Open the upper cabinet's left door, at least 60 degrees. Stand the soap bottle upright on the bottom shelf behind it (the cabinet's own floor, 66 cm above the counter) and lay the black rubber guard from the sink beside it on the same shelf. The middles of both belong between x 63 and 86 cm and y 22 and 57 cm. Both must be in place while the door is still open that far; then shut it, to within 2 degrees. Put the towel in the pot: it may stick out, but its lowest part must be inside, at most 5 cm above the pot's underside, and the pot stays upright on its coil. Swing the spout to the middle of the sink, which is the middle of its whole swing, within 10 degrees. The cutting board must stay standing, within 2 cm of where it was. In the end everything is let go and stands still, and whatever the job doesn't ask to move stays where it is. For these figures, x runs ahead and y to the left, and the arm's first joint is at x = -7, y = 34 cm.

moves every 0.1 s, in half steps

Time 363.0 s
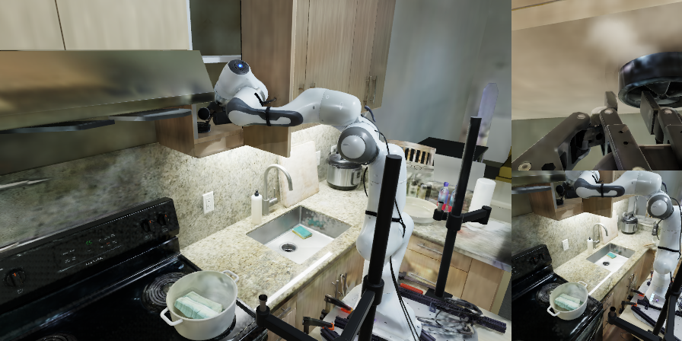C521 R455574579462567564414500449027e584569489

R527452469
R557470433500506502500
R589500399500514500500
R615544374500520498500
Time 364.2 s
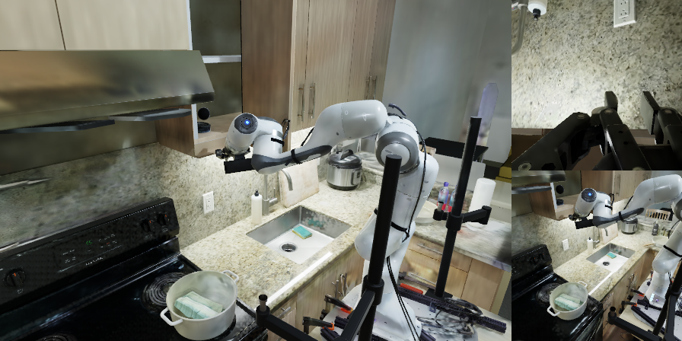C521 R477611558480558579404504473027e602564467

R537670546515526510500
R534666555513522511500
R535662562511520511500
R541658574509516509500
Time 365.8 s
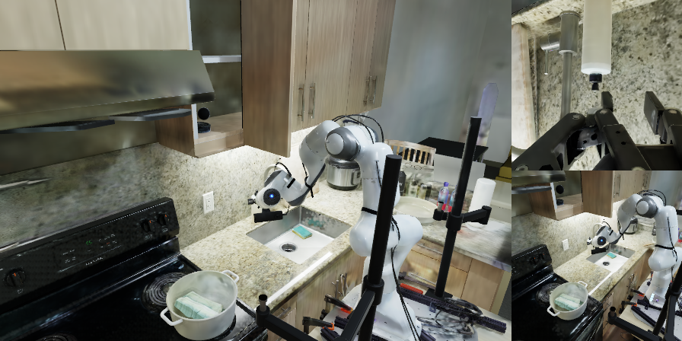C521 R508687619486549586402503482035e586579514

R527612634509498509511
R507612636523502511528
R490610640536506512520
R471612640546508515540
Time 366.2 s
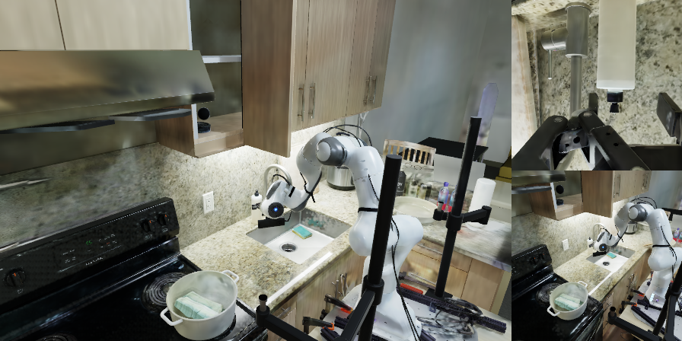C521 R511702639486537592401503483060e582593530

R457614638552510516533
R461584599540506514524e450652570
R469554560523502509514e468600542
R481520530511500507505
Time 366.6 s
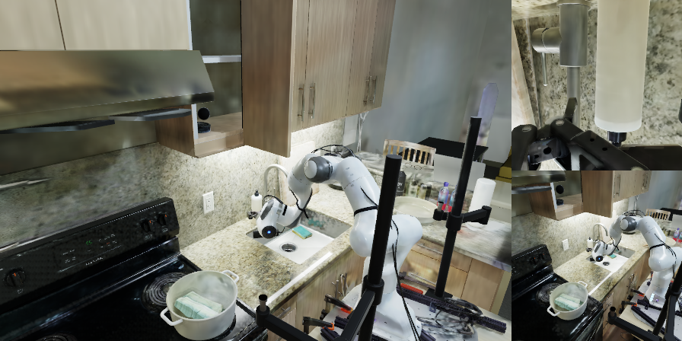C521 R507717652488519597401502487088e575614541

R490488517505500506500
R493474509505498506500
R494478501
R500488496
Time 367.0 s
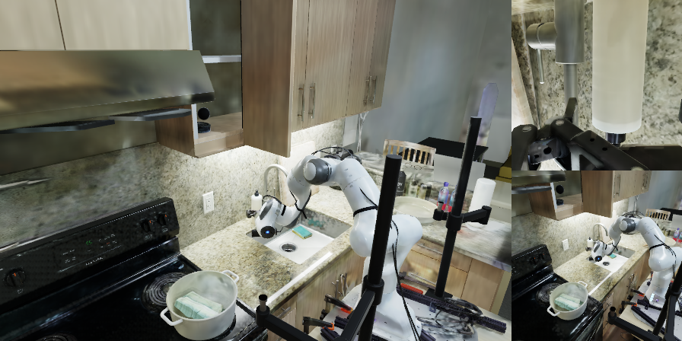C521 R506716655488517598401501488088e575616542

R501494492
R503496492
R505496491
R505498493
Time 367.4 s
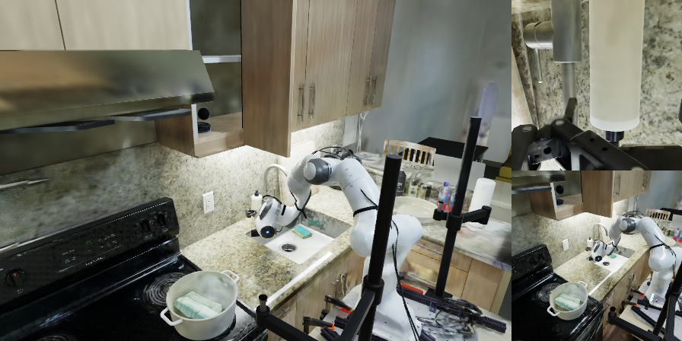C521 R506715654487516598401499487088e575616541

R508498495
R506498495
R504500498
hold
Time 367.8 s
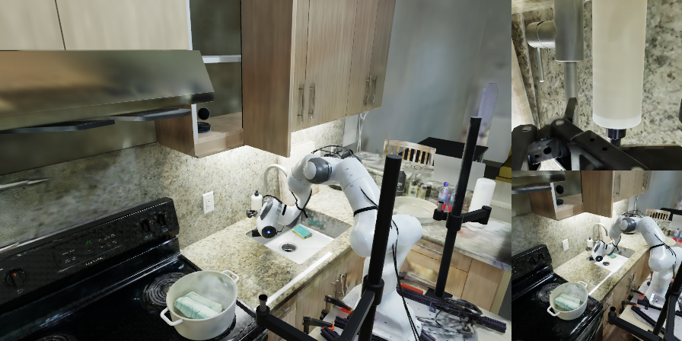C521 R507715654487517598401500487088e575615541

hold
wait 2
R495506531
R492510557498502500500
R490516576
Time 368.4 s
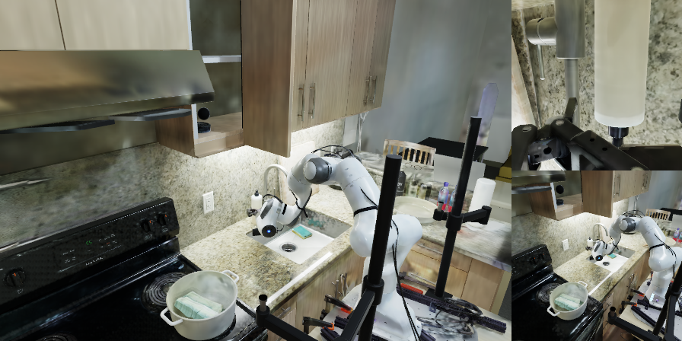C521 R507713656487516598401500487088e575616541

R488524572
R486532570
R485534562
R484534558497500494500
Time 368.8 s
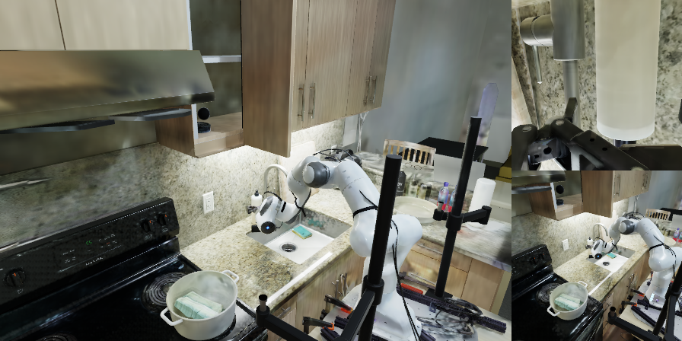C521 R506714663487516598401498488088e575620543

R488530554497500494500
R489528548497500494500
R491526543497500494500
R491526541497500494500
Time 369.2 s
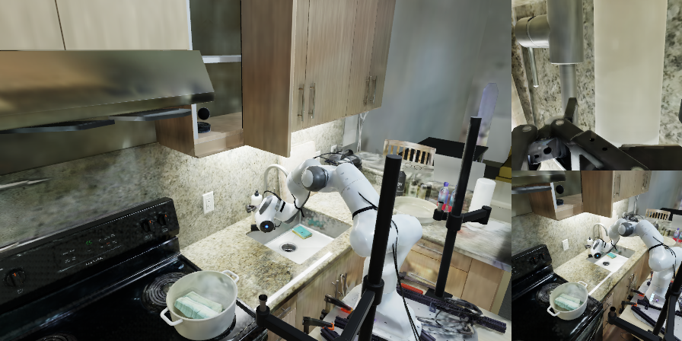C521 R505715668488515598401498488088e574625544

R492526539495500494500
R492526539495500494500
R496524533
R497524527
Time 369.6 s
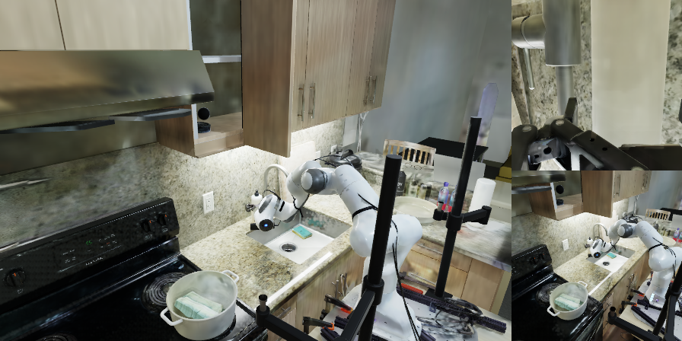C521 R504715671487516598401499487088e574628545

R500524522
R500524518
R500522516
R500522516496500496460
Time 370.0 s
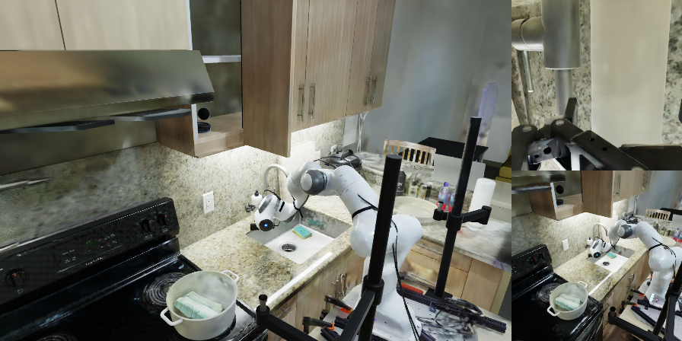C521 R504716671487516598401500487086e574629545

R502516516498500498460
R504508516500502500460
R501500512500502500460
R497494506500500500460
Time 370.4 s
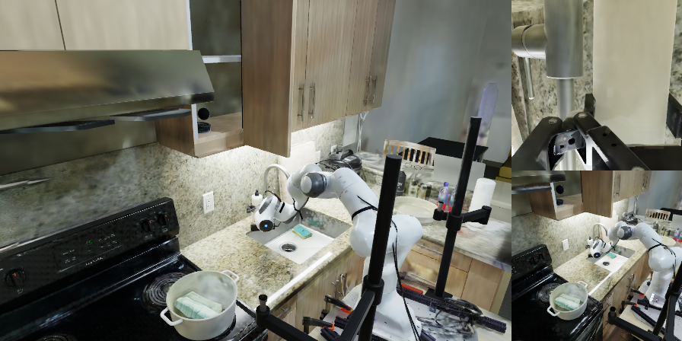C521 R504719673488517598401501487062e574632546

R498494502500500500460
R500494498500500502460
R500494498500500502460
R500496498
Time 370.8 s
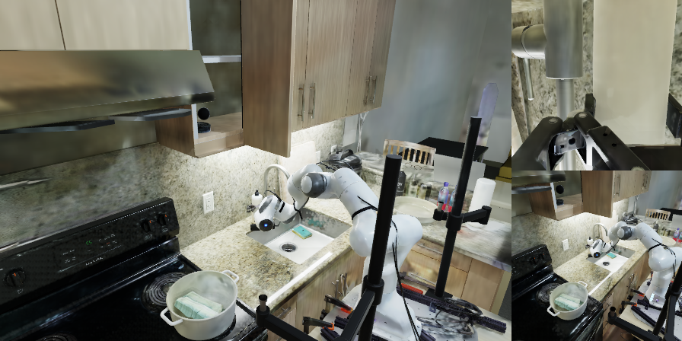C521 R504719674488518598401500487061e575633546

R500496498
R500496498
R500496498
R500496498
R500496498
R500496498
R500496498
R500496498
R500496498
R500496498
R500496498
R500496498
R502496498
R502496498
R502496498
R502496498
R502496498
R502496500
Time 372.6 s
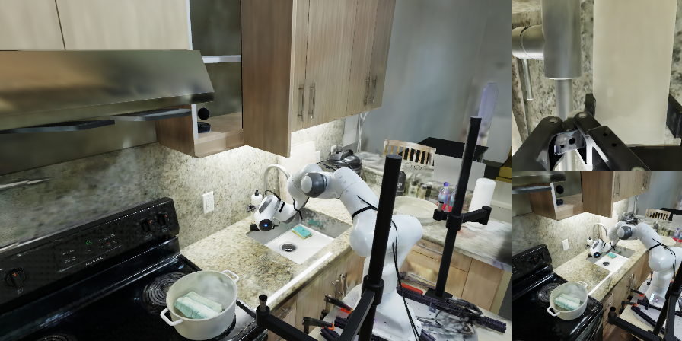C521 R504718673487518598401500487061e575632546

R502496500
R502496502
hold
hold
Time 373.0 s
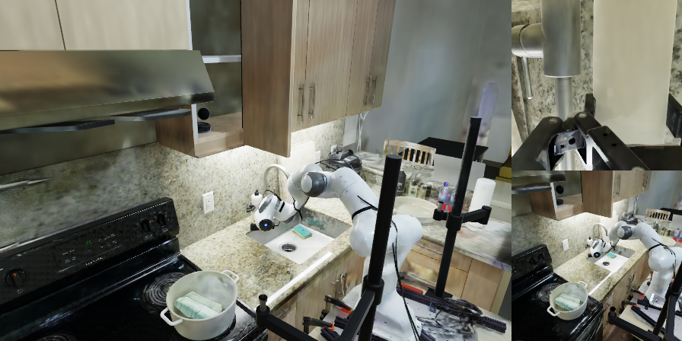C521 R504718673487518598401500487061e575632546

hold
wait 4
R500464486
R503428473
R510396443
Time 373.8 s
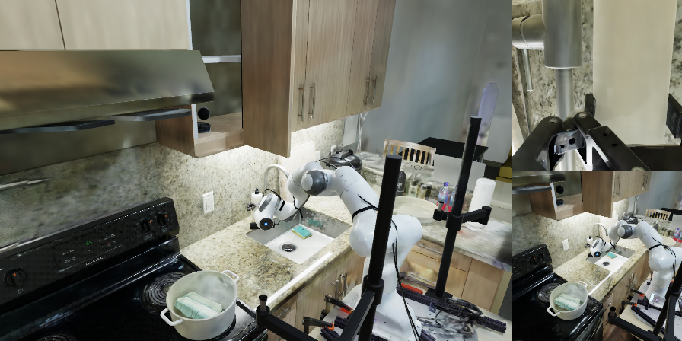C521 R504715673487516598401500487061e575630546

R519374415498498500490
R532368388496496498490
R542368369494496499490
R546370356494496499490
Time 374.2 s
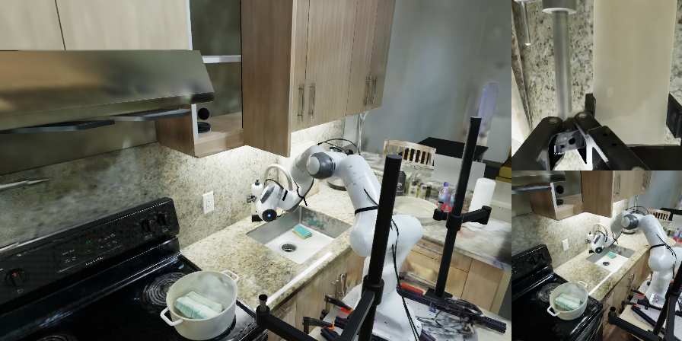C521 R505695660483516597401500483061e578606538

R545370348
R534374341496498498490
R524378338
R508384336
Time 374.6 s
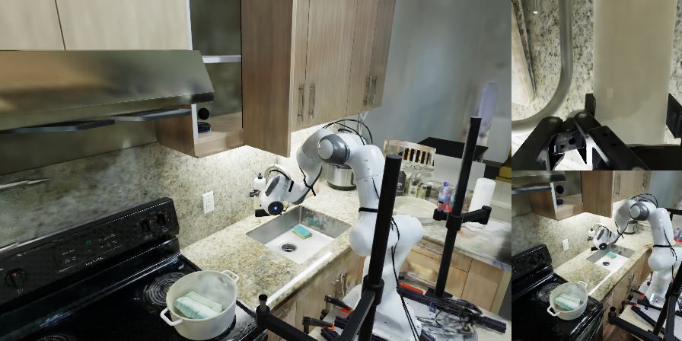C521 R508678640481518597402500481061e584585522

R498386337500500500490e539396367
R482392337e533412365
R474394340
R466400343
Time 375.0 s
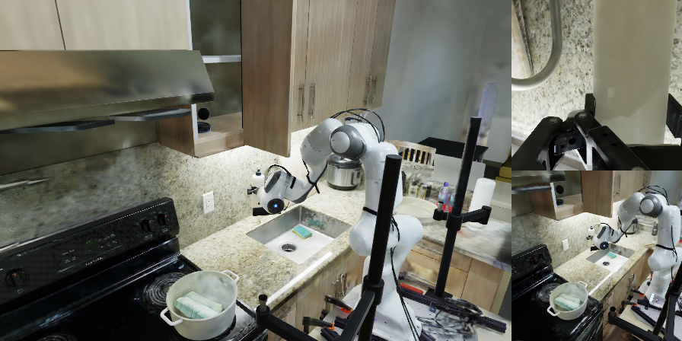C521 R505664616480518596402497480061e588573504

R458402346503502494490
R451402347503500494490
R447404347503500494490
R445398351504500496490
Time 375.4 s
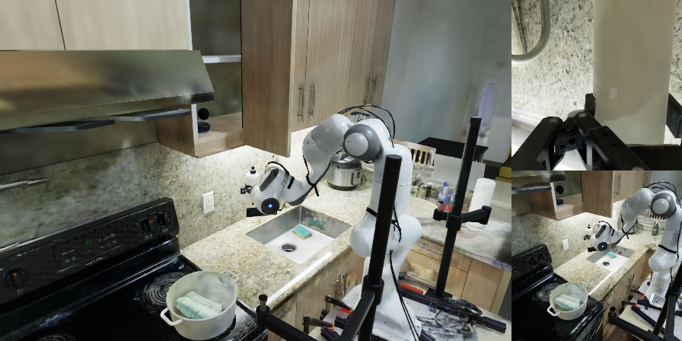C521 R498652594480518596402498480061e591567487

R445390355
R448376363
R449366371
R455348384
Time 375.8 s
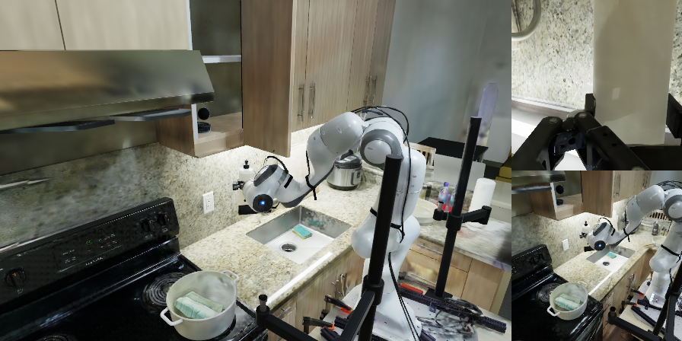C521 R491637574481517597402498481061e596564471

R458338396
R464324413
R462316428500496496490
R464310446498494496490
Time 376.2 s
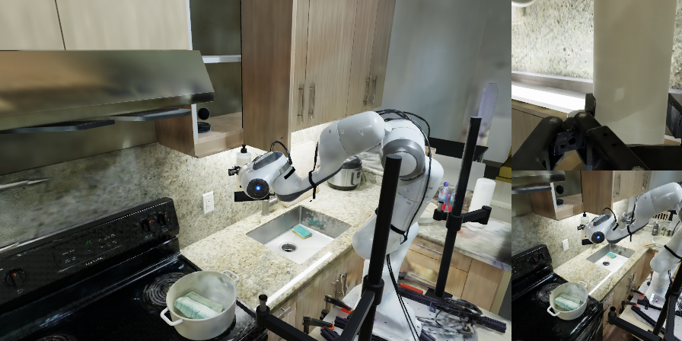C521 R490614562484515598401498484061e605565457

R467308459495492494490
R471306473493492495490
R472306481494490497490
R470306485496490496490
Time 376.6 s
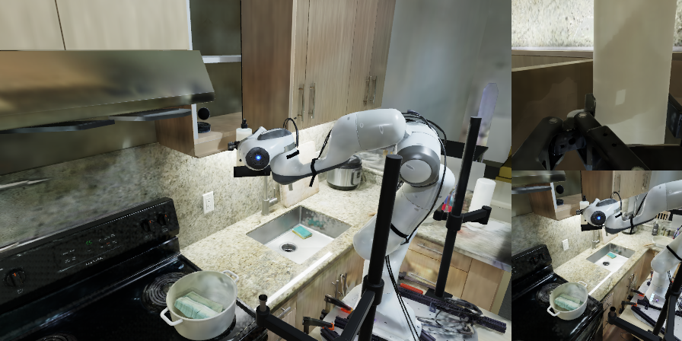C521 R491588558485515598401498485061e611566451

R468306485496490496490
R466308486495490494490
R466308488495490494490
R457322507495490494490
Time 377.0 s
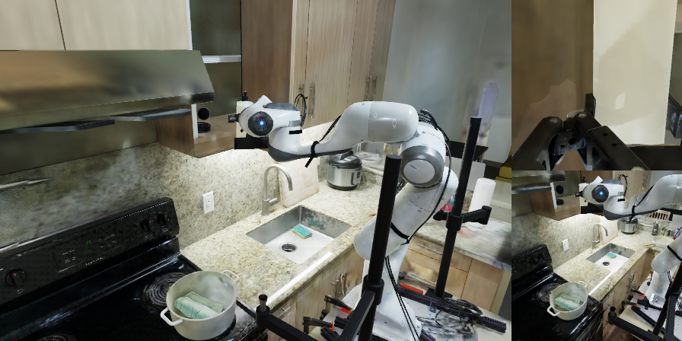C521 R492565557484515598401498484061e614566450

R444336524495488494490
R420390559493484495490
R397436588491482495490
R380474610491480495490
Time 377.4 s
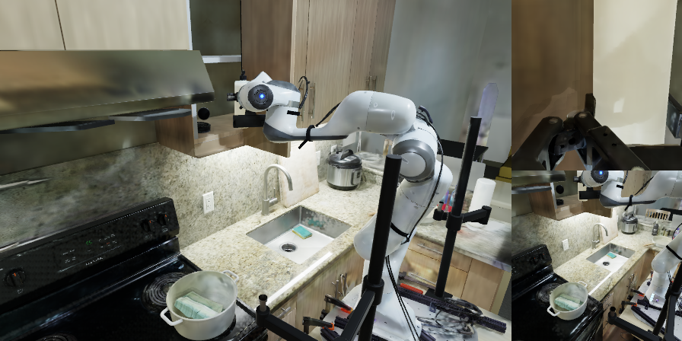C521 R489546563481515597402498481061e609565457

R369488619493478495490
R369486623497476494490
R373482623500476496490
R380478616502476498490
